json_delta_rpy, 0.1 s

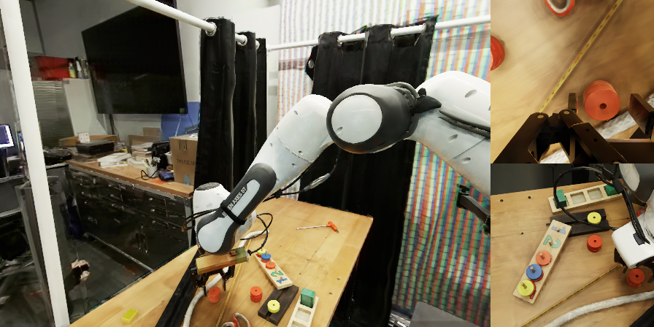R 663 125 37, 0 0 -100, 39 92 -1, 52. Camera 138 476 597, 70 -67 -24, -69 -72 -3

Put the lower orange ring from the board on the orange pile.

{"arm": {"position": {"x": -0.2, "y": -1.7, "z": 10.3}, "grip": 0.65}}
